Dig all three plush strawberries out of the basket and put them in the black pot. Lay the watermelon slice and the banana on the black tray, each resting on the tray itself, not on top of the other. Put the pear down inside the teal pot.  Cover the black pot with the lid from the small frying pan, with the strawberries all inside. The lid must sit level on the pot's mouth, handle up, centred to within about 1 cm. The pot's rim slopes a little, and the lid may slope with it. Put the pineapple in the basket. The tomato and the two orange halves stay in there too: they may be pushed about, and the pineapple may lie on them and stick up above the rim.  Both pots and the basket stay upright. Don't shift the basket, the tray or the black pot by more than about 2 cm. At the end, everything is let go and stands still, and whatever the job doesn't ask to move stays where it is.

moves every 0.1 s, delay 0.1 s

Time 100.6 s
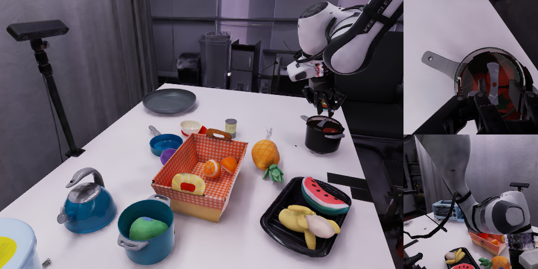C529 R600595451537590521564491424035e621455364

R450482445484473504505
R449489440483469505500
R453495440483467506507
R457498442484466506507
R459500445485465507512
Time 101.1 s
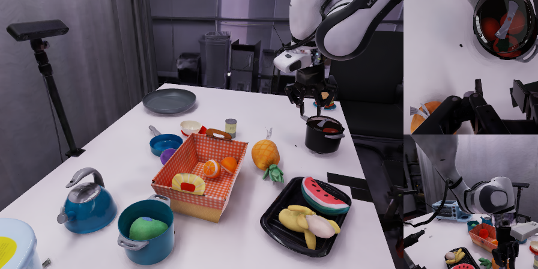C529 R580589432524596514587485454046e627450357

R458501447487464508506
R456504448488464510505
R455507448490465510500
R458512452492468510507
R462516457494472509507
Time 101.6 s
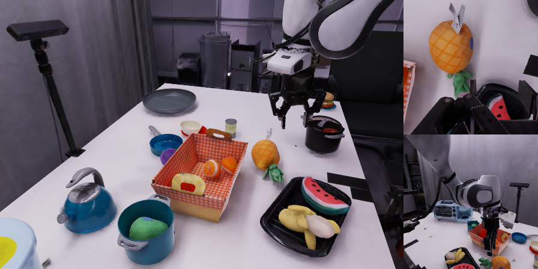C529 R561589412509599505600491499056e627449354

R471523469495478507505
R479530481497483505500
R490531491498490503500
R499530497499495502500
R502523500
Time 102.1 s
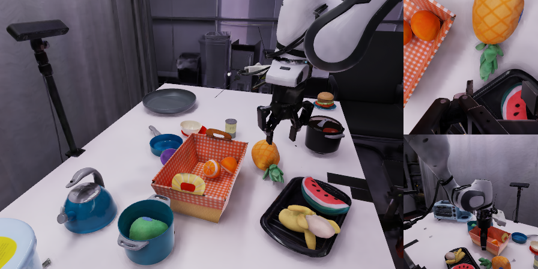C529 R551594401501600501597499524062e624450354

R502515500
R501510499
R500508499
R500507498
R500507498
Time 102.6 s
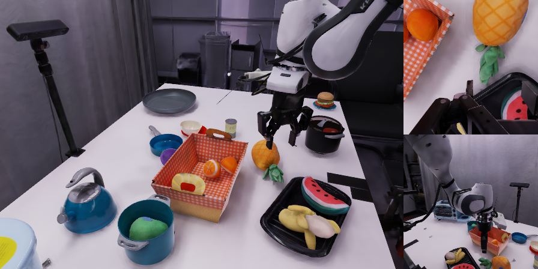C529 R552597402500600500597500526062e623451356

R501507499
R501506499
R500504500
hold
hold
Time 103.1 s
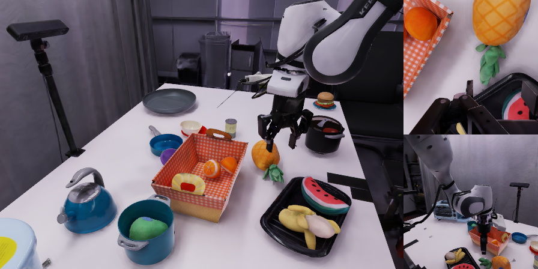C529 R552599401500600500597500526062e622452356

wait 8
R498508502500502500500
R498517503500505500500
R499528503500508499500
R500538503500510499500
R500544503500510499500
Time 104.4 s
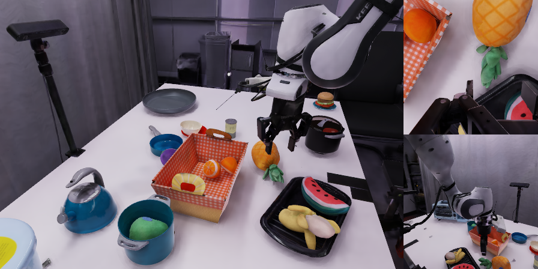C529 R552602401499600500597501523062e620454357

R500546503501509499500
R499543503501507499500
R498540503501505499500
R497531503501504499500
R497524503
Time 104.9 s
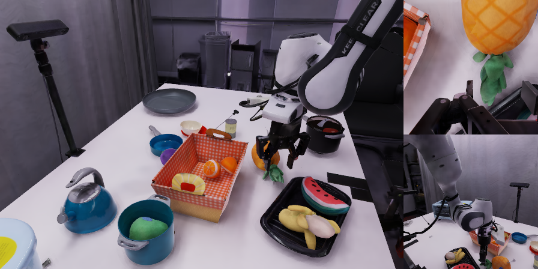C529 R553616401500600500599500516062e613460362

R499515502
R501509500
R502505500
R501504500
R501503500501502500460
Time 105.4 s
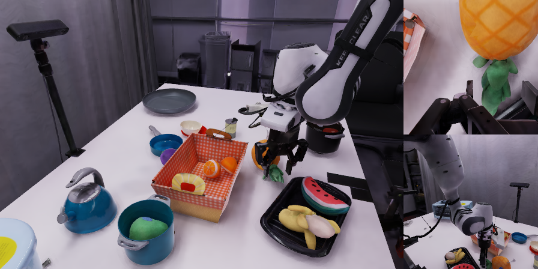C529 R553620401500600500599500515062e610463364

R501503500501502500460
R502503500501502500460
R502504500501502499460
R502504499501501499460
R502503499500501499465
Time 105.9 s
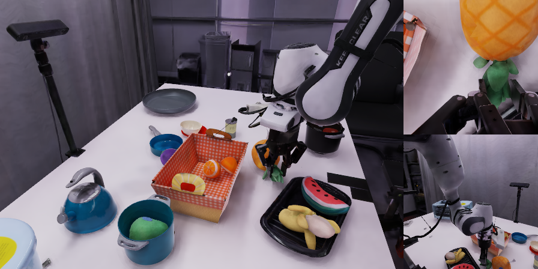C529 R552620402500600500599500514035e610464364

R502502499500500499465
R502502500500500499465
R502501500
R502501500
hold
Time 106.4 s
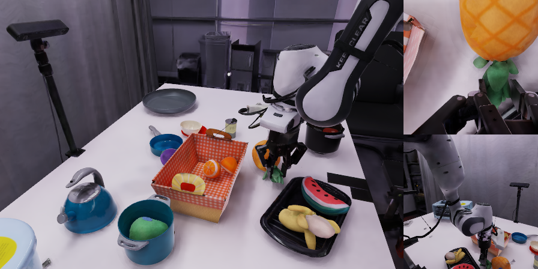C529 R552621401500600500599500513035e610464364

hold
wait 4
R504489499
R506478497
R506457497
R506437496
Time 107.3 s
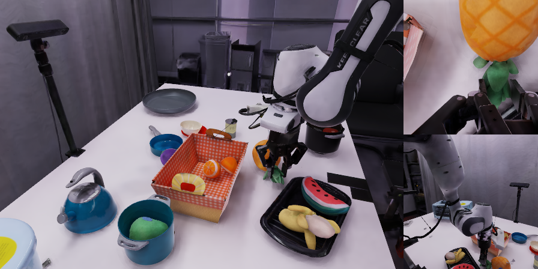C529 R553620401500600500599500513034e611463363

R502414495
R500400494
R493394490500499501490
R486395486
R468407479500498501490
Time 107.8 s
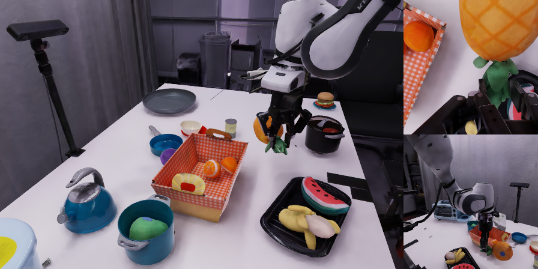C529 R551593402501600500599499513034e623451355

R450419476
R430444472500497500490
R416466470
R411495470
R408517472499498499490
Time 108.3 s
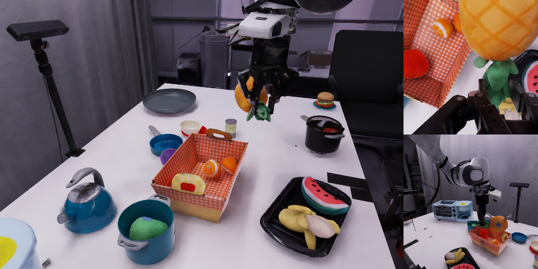C529 R532568393499600502599500515034e628447348

R417545479
R425563484
R443574491498498499490
R455577496
R467568500499499502490
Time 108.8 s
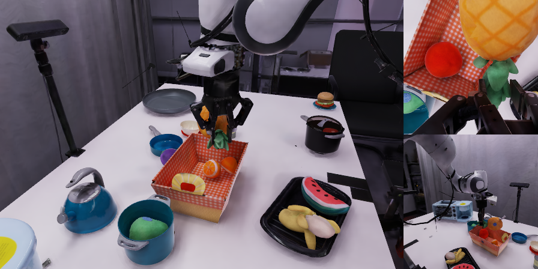C529 R510586385503600502599497517034e608460353

R475558501499499503490
R480541501499499504490
R482528500499499504490
R484514500499500503490
R485506500500500503490
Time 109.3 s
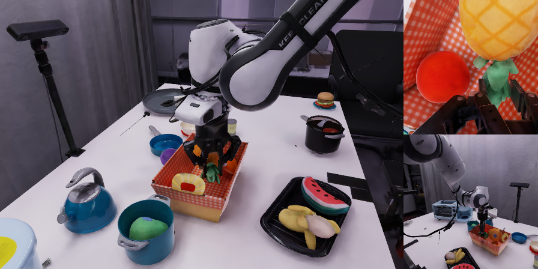C529 R507607385503600501598497517034e598473357

R488501499500500503490
R491500498499499503490
R492500498499499503524
R492500498499499503524
R492500498499499503524
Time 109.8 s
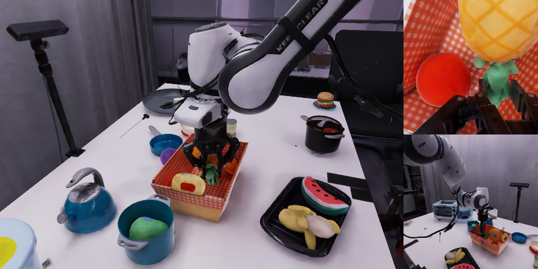C529 R506608385503600501599497517037e597474357

R491499498499499503517
R491497498499499503509
R492497498499499503500
R494497498
R496498498
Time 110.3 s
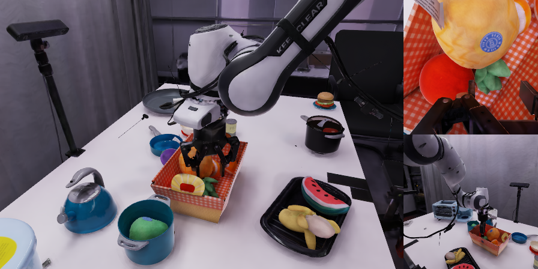C529 R505608384501600501599499517058e597474357

R498498499
hold
hold
hold
hold
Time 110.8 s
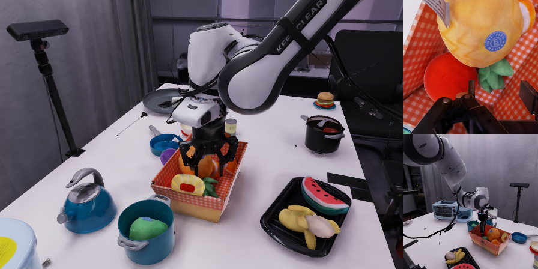C529 R504608384500600501598500517058e597474358

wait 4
R504490499
R507481498
R511462500500503500500
R516446502500506499500
R533436512501512498500
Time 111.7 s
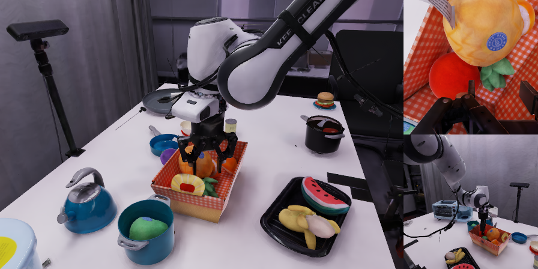C529 R503604385499600501599501517058e599472357

R547433521501516498500
R565446532502521498494
R577460540502524498494
R586477542502526498494
R590488542502527498500
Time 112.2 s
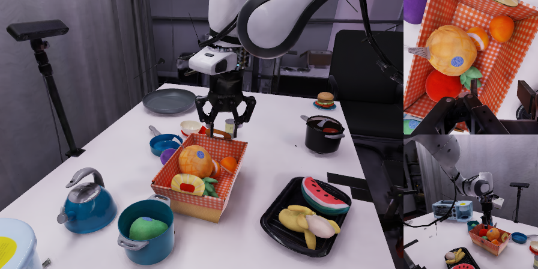C529 R516584397499600503600501499052e611459356

R588494540502528500500
R585497539503529501500
R584497539503529502494
R582496538503529502494
R581495538504529503500
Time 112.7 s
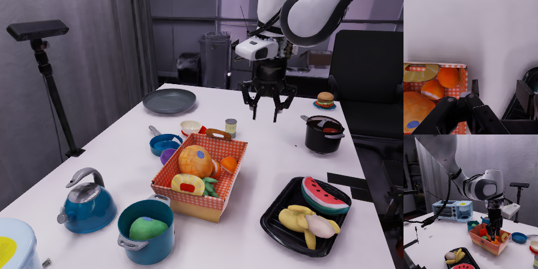C529 R545583416502600505594500467048e623451357

R580495538504529503500
R579495538504528503500
R578496538503527503500
R575497537503526503495
R572497536503524503495
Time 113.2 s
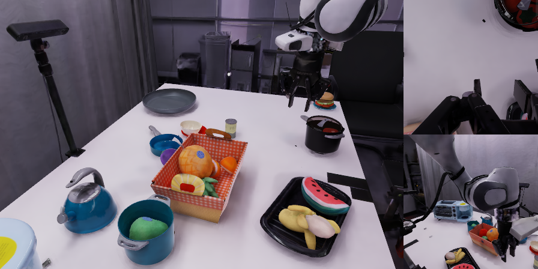C529 R574583435502600508579503439045e633448358

R563499531503521503500
R555500527502518503500
R543501520502514503500
R535502515502511502500
R524504509501507502500
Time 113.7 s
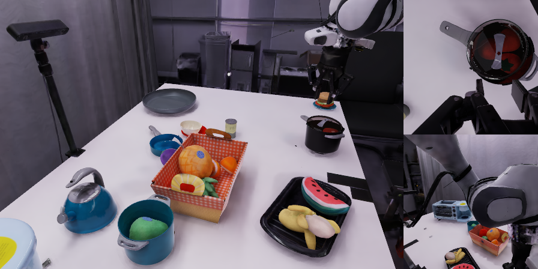C529 R595583449503599510563506423040e638447360

R516506504501504501500
R509506500
R505505499
R504504498
R504503498
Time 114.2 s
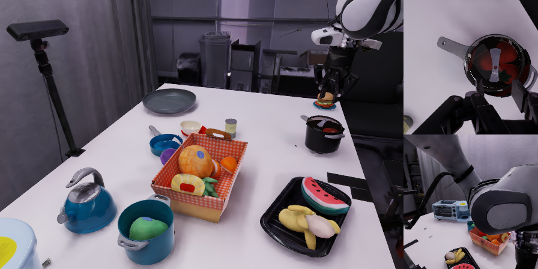C529 R600584451502599511560507421040e639447361

R504503498
R504503498
R503503498
R502502498
hold
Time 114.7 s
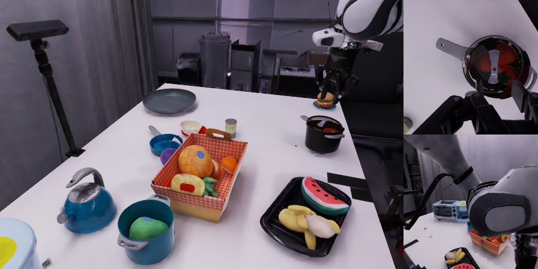C529 R601584451502599511560508420040e639447361

hold
hold
hold
hold
hold
hold
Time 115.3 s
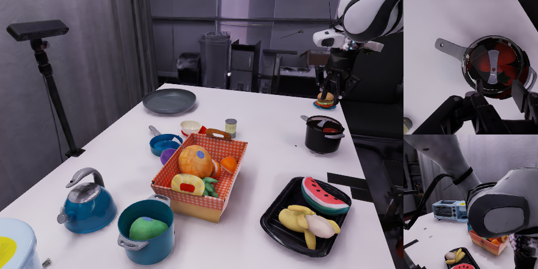C529 R601585451502599511560508420040e639447361

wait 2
R501507502
R501516504500499501500
R501527504
R503537504500497501500
R503540504
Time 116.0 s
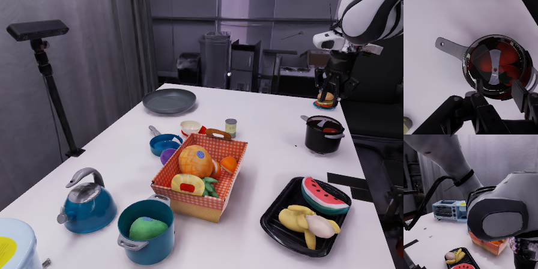C529 R601588451501599512560509421040e637448363

R503540504
R501532504
R500524505
R499515503
R499508501
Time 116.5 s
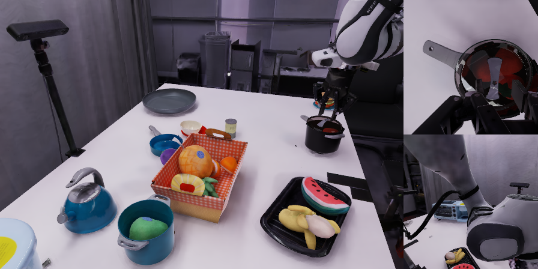C529 R602599451501599512561509422040e633452368

R499504501
R498503501
R498503501
R499503501
R499503501
R499503501
R499503501499500501460
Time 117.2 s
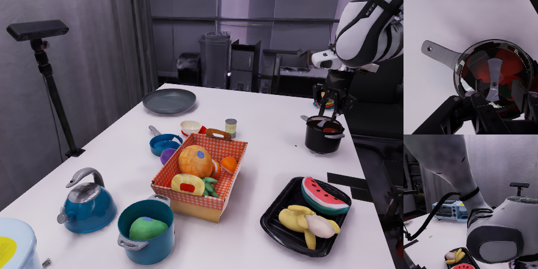C529 R602600451501599512562509422040e632453369

R499503502500500500460
R499502502500500500463
R499502502500500500472
R499501501500500500481
R499500502500500500490
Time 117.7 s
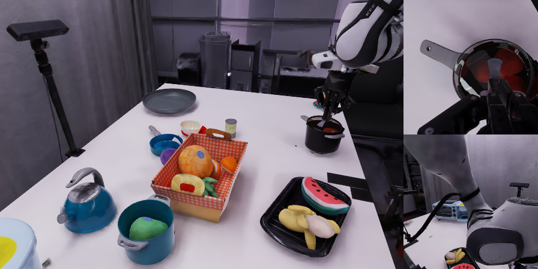C529 R602600450500599511562509422006e633453370

R499500502
hold
hold
hold
hold
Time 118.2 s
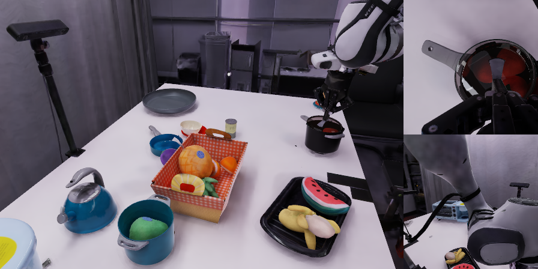C529 R602600451500599512562509422000e633453370

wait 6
R500499499500500500532
R501500499500500500532
R501500499500500500529
R501499499500500500520
R501500499500500500512
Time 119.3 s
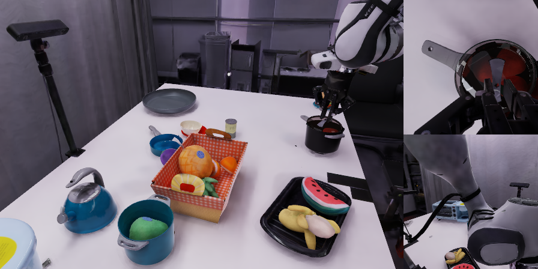C529 R602600451500599512562509422024e633453370

R500500499
R501500499
R501500499
R501500499
R501500499
R501500499
R501500499
R500500499
R499501502
R498502504
R498503504
R498505505
R499504502
R500504501
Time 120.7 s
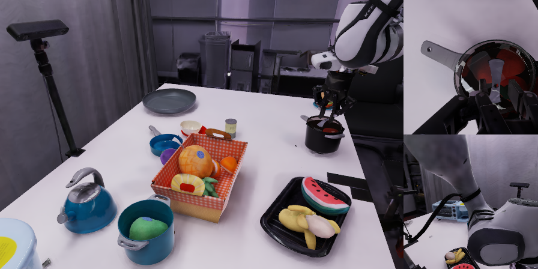C529 R602601451500599511561509422032e632453370

R499502501
R499502501
R498501501500500500468
R498501501500500500468
R498501501500500500471
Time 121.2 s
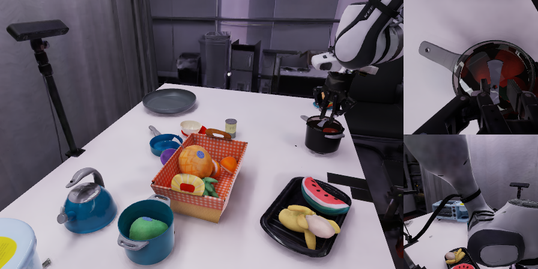C529 R602601451500599511561508421024e632454371

R498501501500500500480
R498501501500500500489
R498501501500500500489
R498501501500500500489
R498501502
R499501502
R499501502
R500501502
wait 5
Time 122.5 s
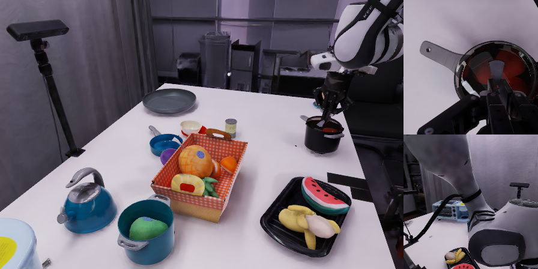C529 R602601451500599511561509422011e632454371

hold
R502499496496500500490
R503497492492500501490
R504495491487500501490
R504493491484499501490
R501492495483499501490
R498490501484499501490
